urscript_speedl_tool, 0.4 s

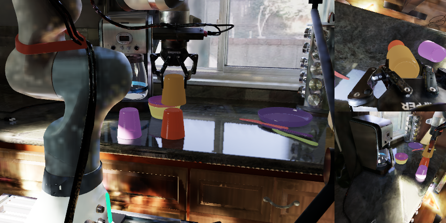R 21 231 1056, 1 100 0, -100 1 1, 64. Camera 391, 0 28 96, 100 0 0

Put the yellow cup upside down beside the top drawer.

speedl(in_tool([0.046, -0.104, 0.002, 0.00, 0.00, 0.00]), a=5)
rq_move(185)
